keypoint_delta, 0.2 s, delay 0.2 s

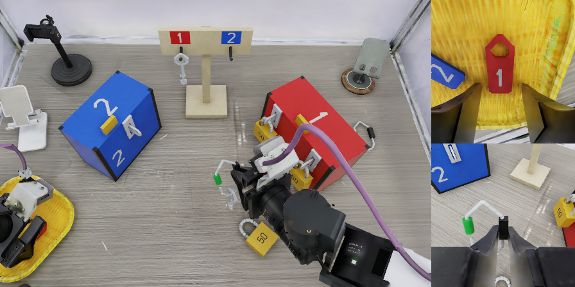R 55 535 235, -51 23 83, 85 -1 52, 10. L -398 702 140, 15 97 21, 83 0 -56, 52. Camera 720, 2 88 48, 100 -2 0

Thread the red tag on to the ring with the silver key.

R500500500509500505491500495 L500500500496500503504500498
